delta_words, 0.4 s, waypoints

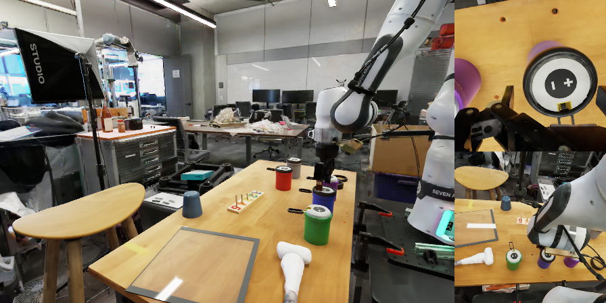R 344 320 784, 1 100 0, -63 0 -77, 82. Camera 426, 0 23 97, 100 1 0

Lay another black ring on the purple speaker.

R right 69 up 21 away 142 tipaway 1 cw 5 tipleft 1 open 1
